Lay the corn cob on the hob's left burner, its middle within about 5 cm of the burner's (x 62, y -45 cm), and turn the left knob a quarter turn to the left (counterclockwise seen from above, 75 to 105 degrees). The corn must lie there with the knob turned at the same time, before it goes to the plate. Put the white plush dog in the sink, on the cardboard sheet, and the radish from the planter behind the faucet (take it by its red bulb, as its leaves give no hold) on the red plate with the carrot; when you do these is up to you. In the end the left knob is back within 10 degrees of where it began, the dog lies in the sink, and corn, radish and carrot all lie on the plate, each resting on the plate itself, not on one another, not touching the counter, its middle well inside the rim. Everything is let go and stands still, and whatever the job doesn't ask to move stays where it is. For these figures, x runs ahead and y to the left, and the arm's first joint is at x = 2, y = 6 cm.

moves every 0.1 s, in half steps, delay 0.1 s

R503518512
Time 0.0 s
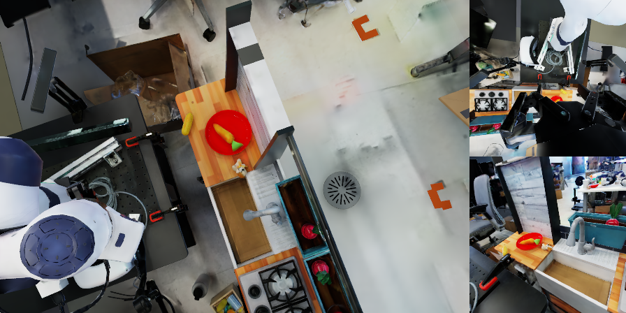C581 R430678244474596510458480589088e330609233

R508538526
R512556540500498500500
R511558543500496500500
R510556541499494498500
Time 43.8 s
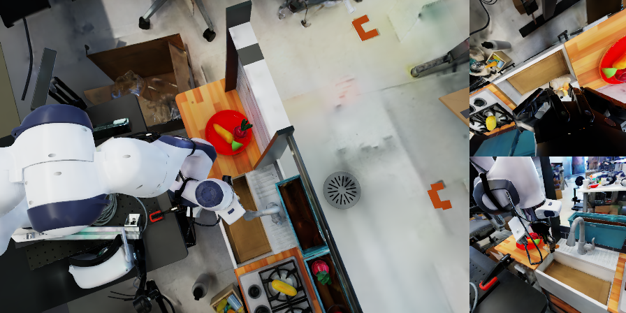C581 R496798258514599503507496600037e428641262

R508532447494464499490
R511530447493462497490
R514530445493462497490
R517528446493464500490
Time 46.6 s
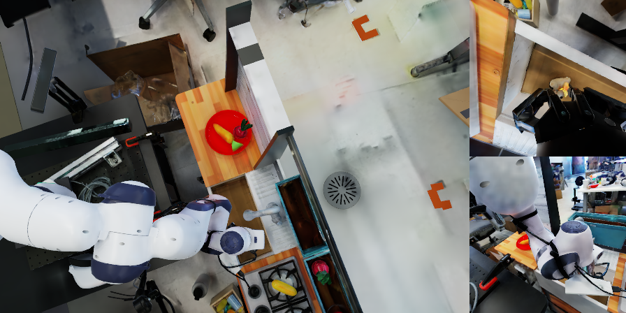C581 R512843223516599500429511570037e440688235

R502502499500500500521
R502500499500500500521
R499502498501500502513
hold
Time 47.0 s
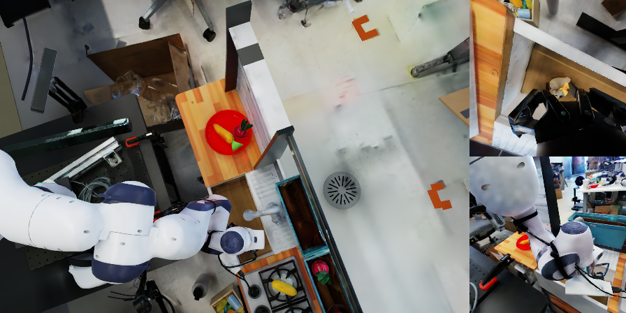C581 R512843223515599500429511570058e440688235

hold
hold
hold
hold
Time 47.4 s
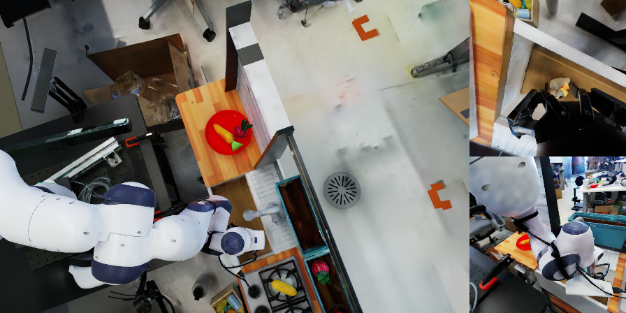C581 R512843223515599500429511570058e440688234

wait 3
R500474500
R500450500
R497410499
R494390499
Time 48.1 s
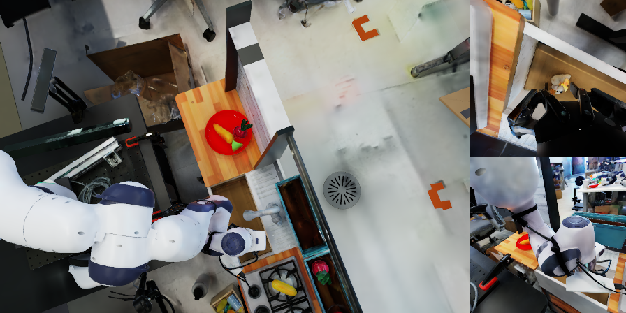C581 R513834222516599500429511570058e439679234

R493384483499496503500
R496388469499492506500
R499414451499488506500
R501432447500484507500
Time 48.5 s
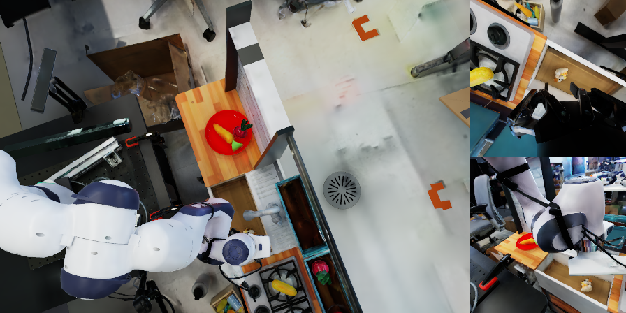C581 R514811216513599500426510566058e436661232

R502456446500484507495
R507464442500486507495
R509472441500486507495
R509476441500486507500
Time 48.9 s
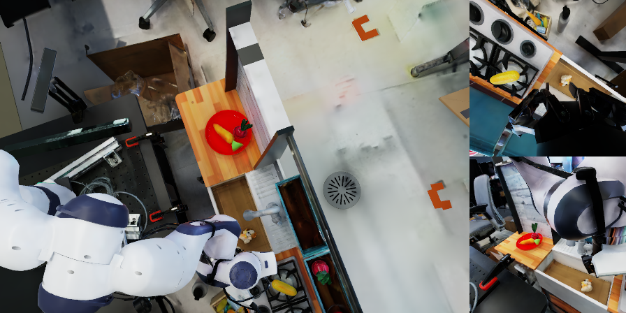C581 R515803203508600500418506557053e433656225

R509480437502486506500
R510486436502486506500
R512498435499486506500
R513506436499486506500
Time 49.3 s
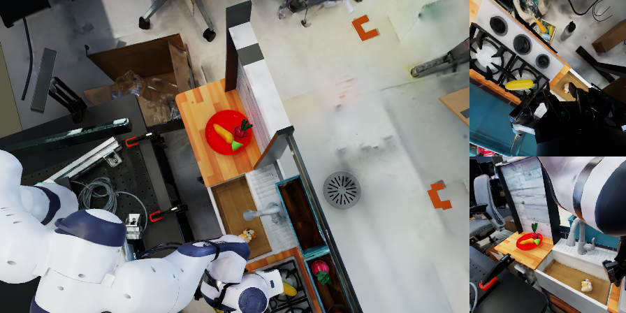C581 R516800191504600500413503550051e432658219

R512522442499488506500
R510530443501490504500
R508524466501494502500
R506526484
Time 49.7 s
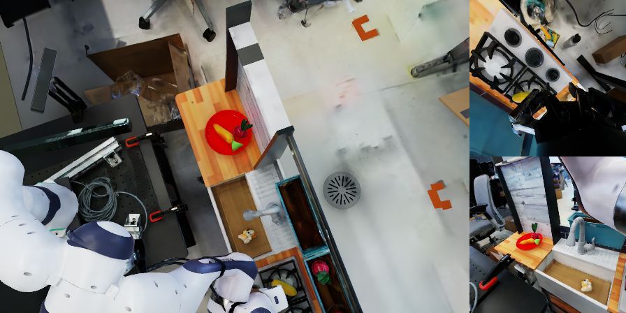C581 R518806178500600500410501543051e432667214

R504528492501498502500
R504536488
R504528488
R504518495
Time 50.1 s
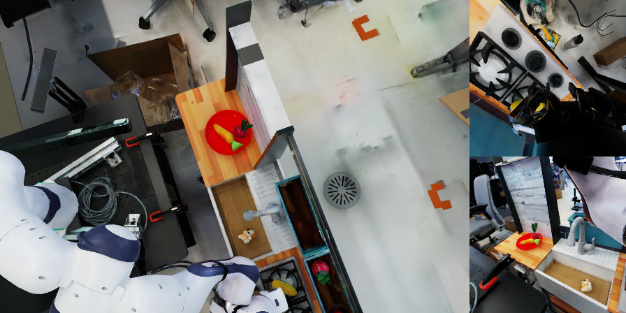C581 R519812176500600500409500542051e433674213

R503514501
R501516502
R501516502
R503512501
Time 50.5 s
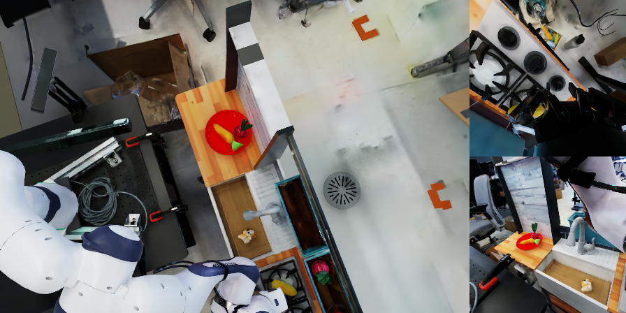C581 R519814175500600500409499542051e433677212

R503514501
R501514502
R501506502500498500460
R501500502500498500460
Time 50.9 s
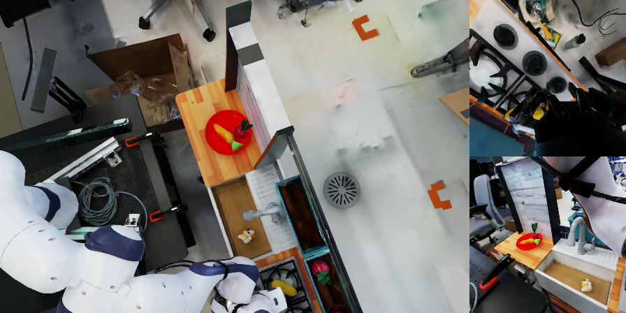C581 R519817175500600500409499542048e433680212

R503498501500500500460
R501498502500500500463
R498494504500500500466
R499494503500500500466
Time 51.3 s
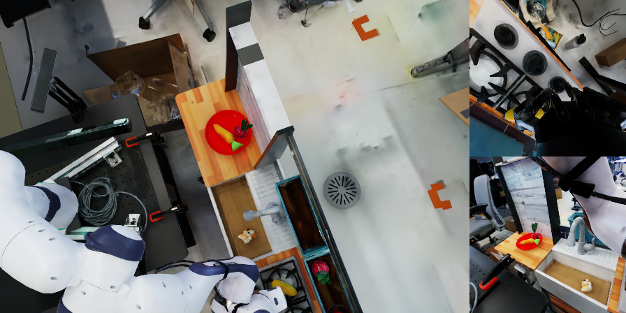C581 R519817175500600500409500542035e433680212

R498494504500500500466
R498494504
R498494504
R498494504
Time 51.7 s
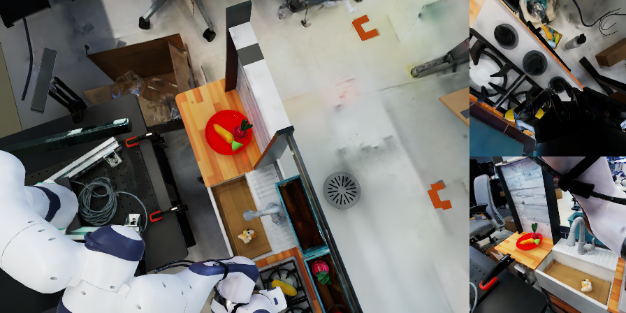C581 R519817175500600500409500542035e433679212

R498494504
R498494504
R498494504
R498494504
R498494504
R498494504
R498494504
R498494504501516502490
R498494504501532502490
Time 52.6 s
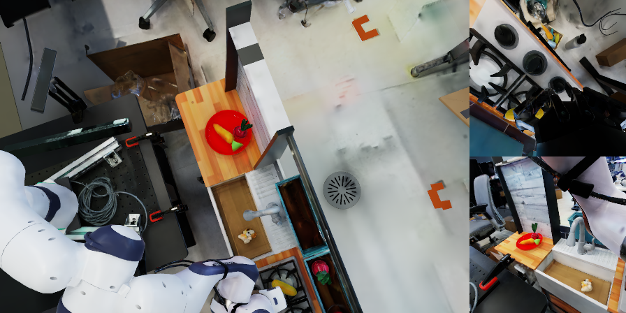C581 R519817175500600500411500546035e433679213

R498494504501554502490
R499494503501574502490
R498494501499586503490
R498494501499592503490
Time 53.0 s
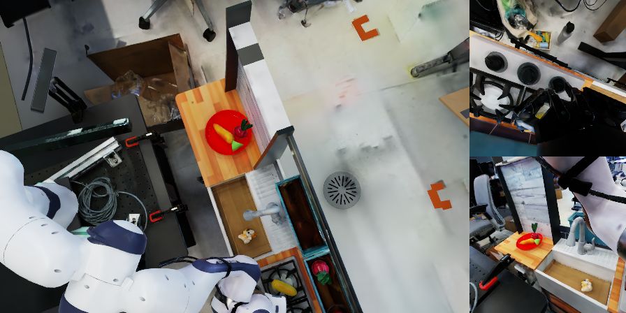C581 R519817176501600500446500584035e435679216

R498494501501594502490
R498496501501594502490
R497496499501584502490
R497496499499574503490
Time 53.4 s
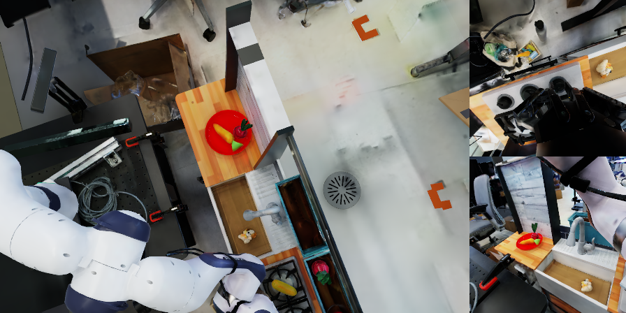C581 R519817176501600500512500599034e436680220

R497496499499556503490
R496496501499538503490
R494496499501518502490
R494496499
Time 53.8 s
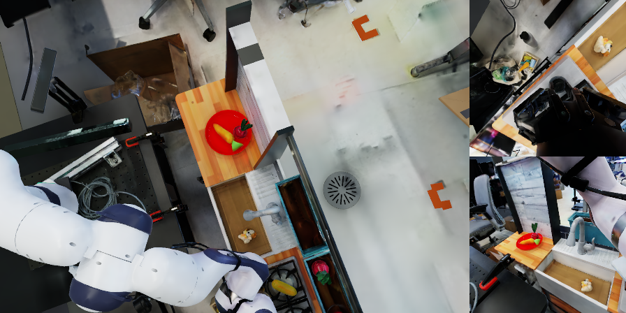C581 R519817176501600499542500591034e437681223

R494496499
R494496499
R494496499
R494496499
R494496499
R494496499
R494496499
R494496499
R494496499
R494496499
R494496499
R494496499501500502518
R494496499501500502518
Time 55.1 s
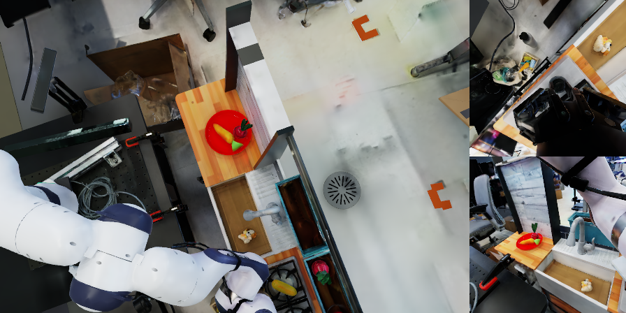C581 R519817176501600499542500591034e437680223

R494476499501500502518
R502460499500498500510
R511446505
R520442508499500498500
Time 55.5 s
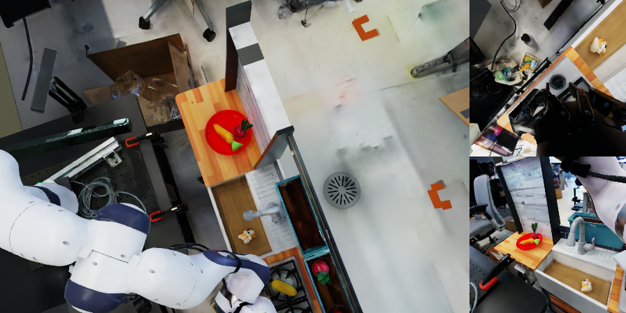C581 R520809176500600500541500591052e437675224

R535452510496498493500
R542466513495496489500
R549482513494496487508
R549486513494496487508
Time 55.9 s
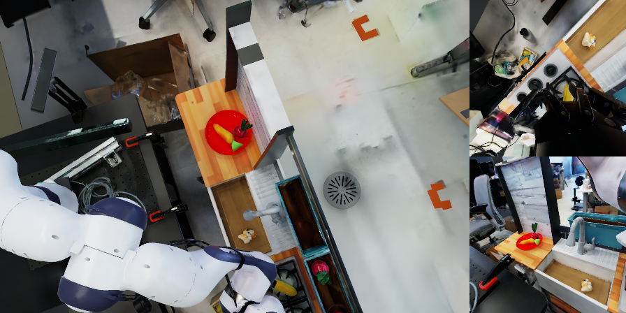C581 R528800178506600497539500592055e437670226

R533492507497498492505
R529496507498498494500
R529498505497498492500
R536496507497498492500
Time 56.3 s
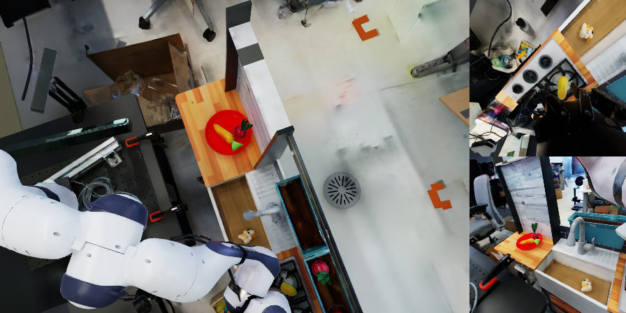C581 R534797180511599495538500592060e438671228

R526500507497498495500
R521502503
R517500501
R516500502499500498500
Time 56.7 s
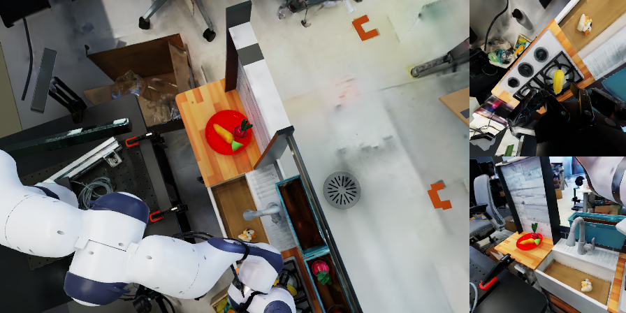C581 R539796181514599494537500593060e438672228

R516500502
R516502502
R514502503
R510504501
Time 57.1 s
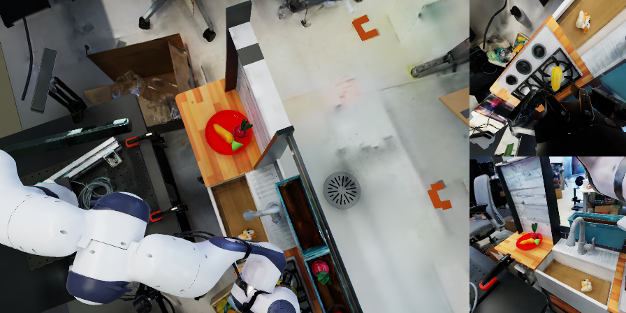C581 R542795182515599494537500593060e438674229

R504504499
R502506499
R502506499
R502504499
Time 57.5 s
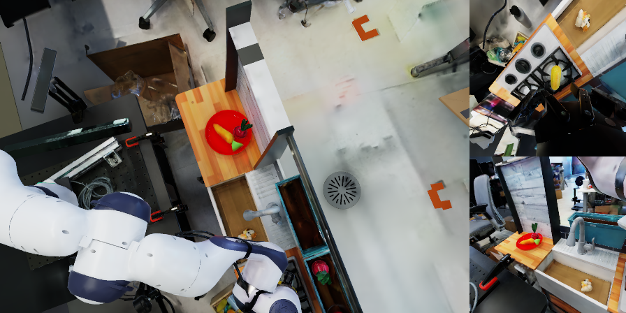C581 R542795182515599494537500593060e438675229

R502504499
hold
hold
hold
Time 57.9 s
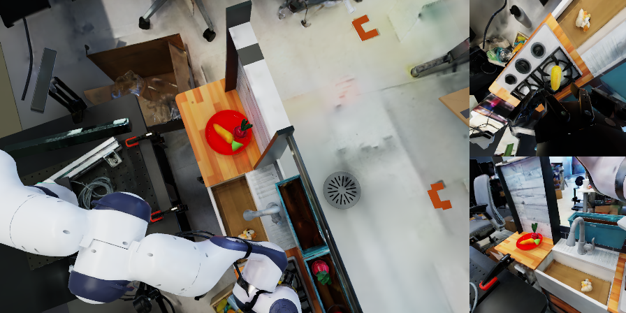C581 R542796182515599494537500593060e439676229

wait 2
R503522498
R508542494499502498500
R510554493
R510544493
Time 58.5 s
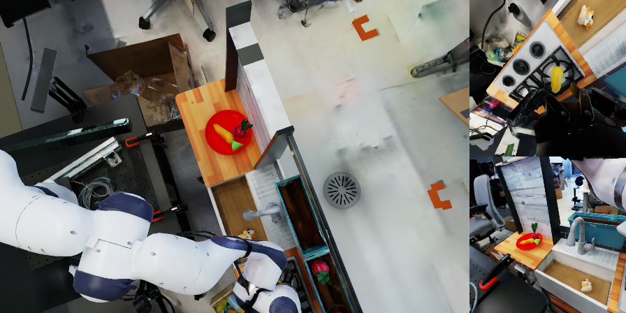C581 R543803181515599493538501593060e439681228

R508528494
R505520497
R503518498
R504516499
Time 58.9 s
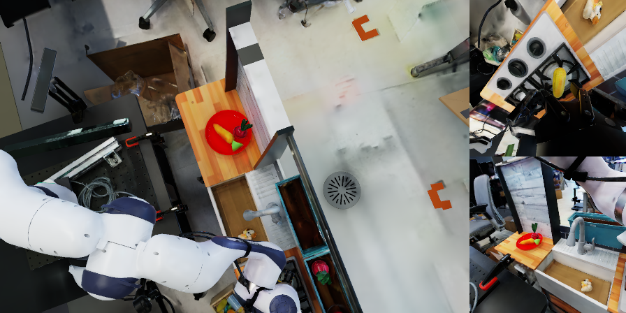C581 R544808181516599493538501593060e438690227

R504514499
R503514498
R502514496
R503512498
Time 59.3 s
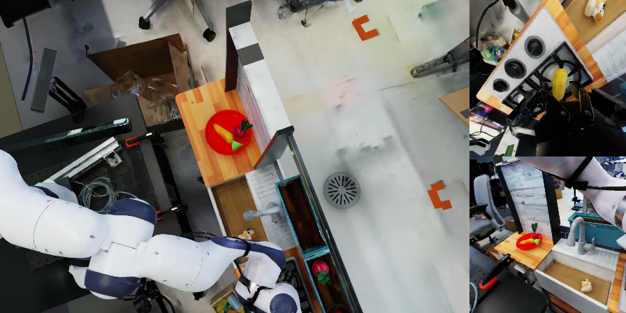C581 R545811181516599493538501593060e437694226

R502508499
R500502500502502499460
R499498498500502500460
R499498498500500500460
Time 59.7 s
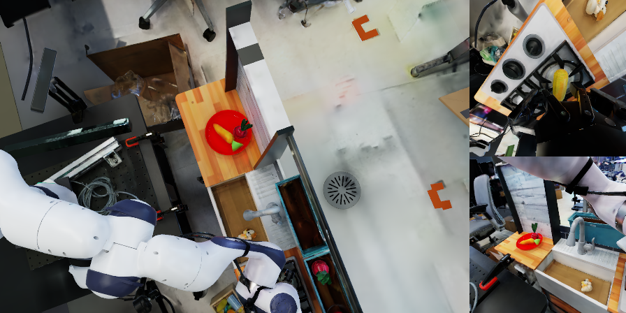C581 R545812180516598493538501592046e437697226

R498500501501500502460
R498500501501500502464
R500500500502500499470
R501500497502500499471
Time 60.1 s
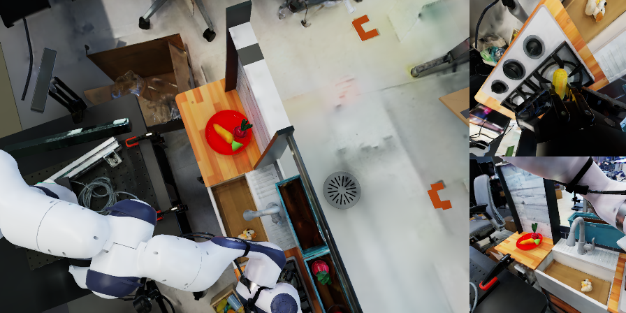C581 R545812181515599493538501592030e437697226

R500500500500500500471
hold
hold
hold
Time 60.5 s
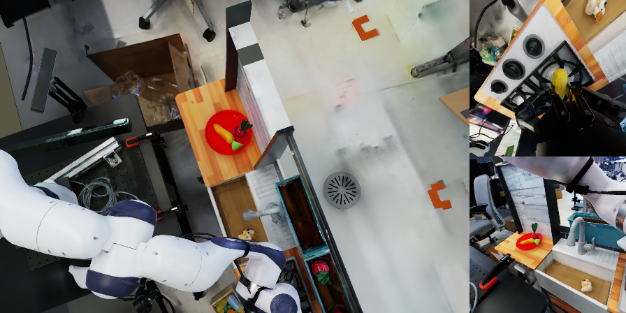C581 R545812181516599493538500592030e437697226

hold
hold
hold
R500478500
R500454500
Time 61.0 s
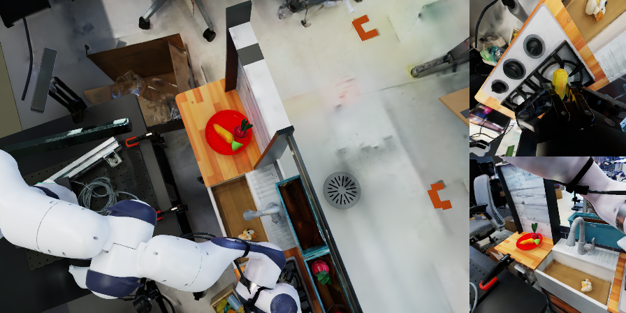C581 R545812180516598493538500592030e437693226

R486434512
R472434523
R457454536
R451466542
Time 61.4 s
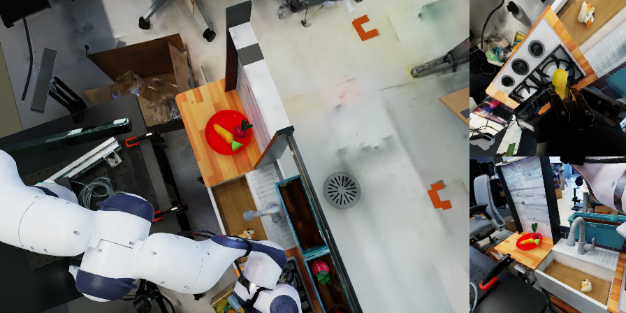C581 R541799184515599493539501592030e438677230

R448476544502498499490
R446478545
R446482545502496499490
R446484545
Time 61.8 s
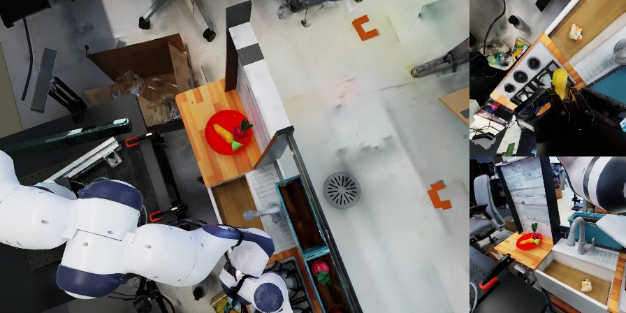C581 R531794193516599493537500593030e437661235

R448488549500496500490
R445488548
R445488548500496500490
R445488548500494500490
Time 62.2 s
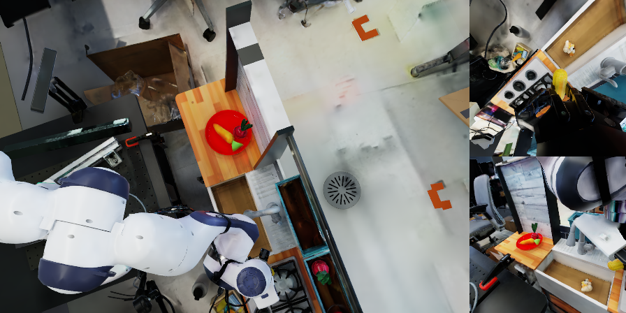C581 R520792202515599494535501594030e434650239

R448490549502494499490
R451492549502494499490
R452494551500494500490
R454492554500494500490
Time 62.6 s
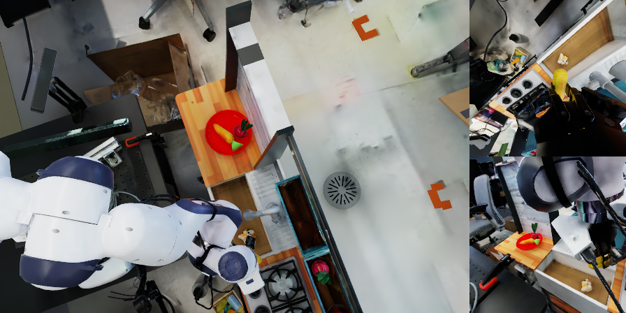C581 R510791212516599495531500595029e430643243

R458494559
R458494556501496497490
R460496555499494498490
R460496560500494500490
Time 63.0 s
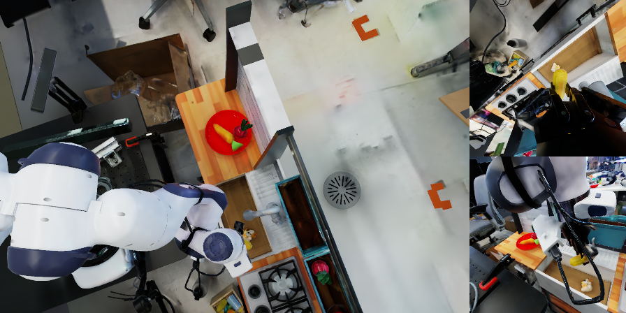C581 R503790222516599495528500596029e428638247

R464498562500494500490
R466498561
R465500559500496500490
R466500561500494500490
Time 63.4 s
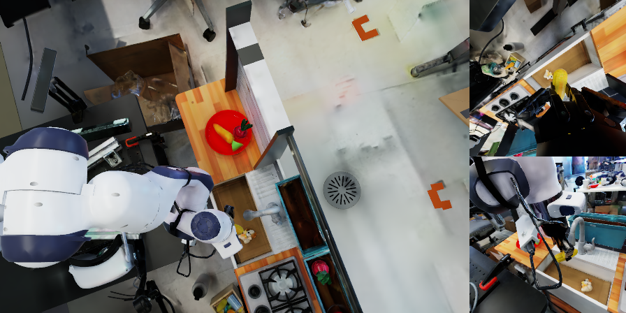C581 R495790236516599495523501597029e425635253

R471498565500494500490
R470500563500494500490
R473502564
R473502561502496499490
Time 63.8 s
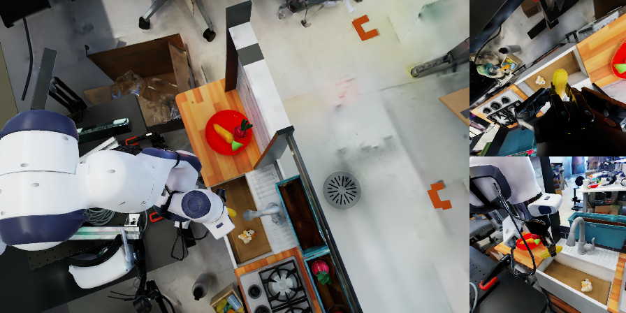C581 R490790248516599496520501598029e423633259

R474502563502494499490
R474502563500494500490
R475502564
R478502568500496500490
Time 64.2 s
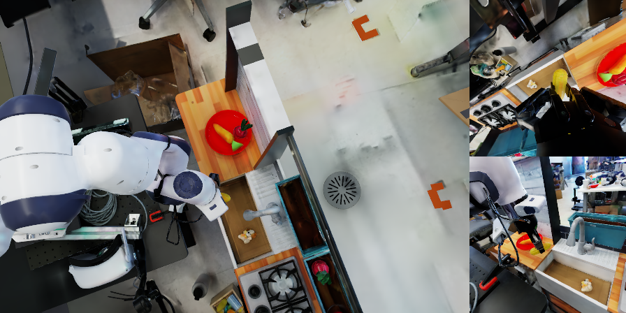C581 R485791261517599497516500599029e421633265

R480504564499494498490
R479506559500494500490
R480508564
R481506565500496500490
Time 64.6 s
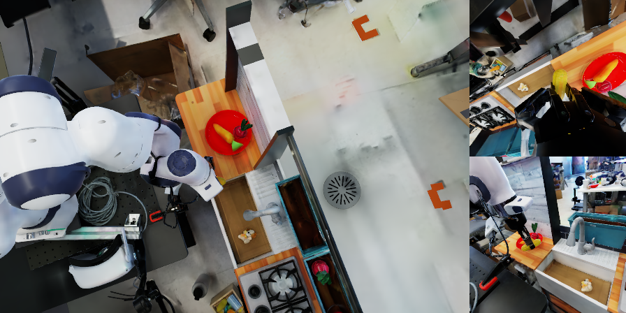C581 R480792277517599498512500599029e418633275

R483506564499494498490
R484508563500494500490
R484508563500496500490
R487506564500496500490
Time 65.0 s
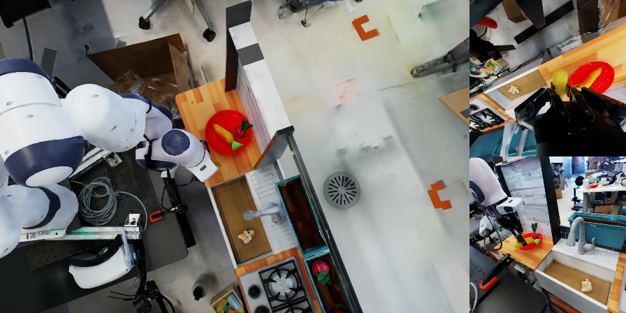C581 R476794290517599499508500600029e415635283

R485506565498494501490
R485508565
R488510565500496500490
R489508567500494500490
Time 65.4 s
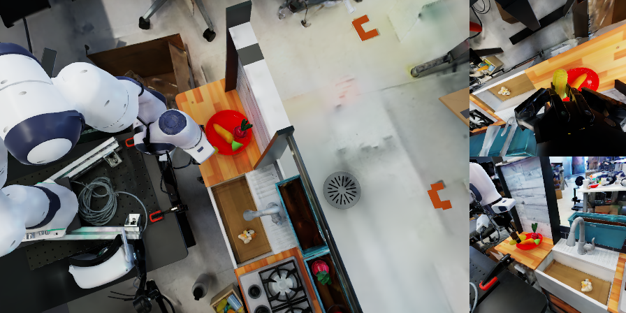C581 R473795303517599499504500600029e411636291

R493508565500494500490
R496508567
R499510568500496500490
R503512565498494501490
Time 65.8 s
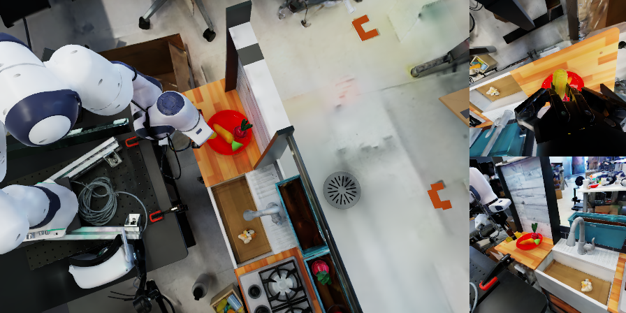C581 R471797318517598500500500600029e406640299

R511510564
R522510562498498501490
R540510550500496500490
R554510534
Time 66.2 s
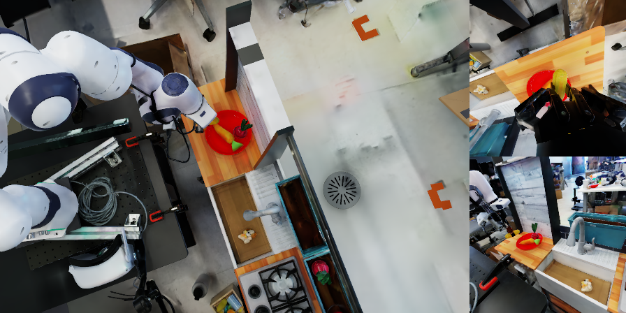C581 R475799331517598500497500600029e404645304

R566508516
R562508510
R539506505
R529508505498498501490
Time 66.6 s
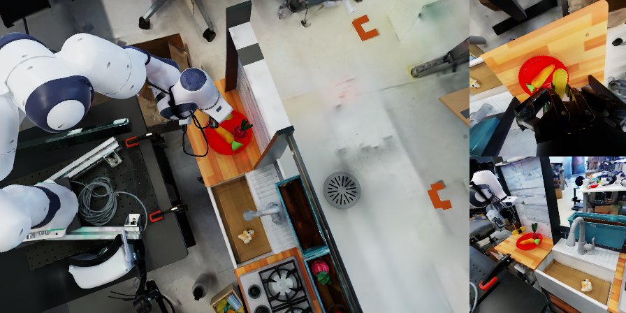C581 R488800333517598501497500600029e408651305

R528508506
R533510507
R528510503
R516506502
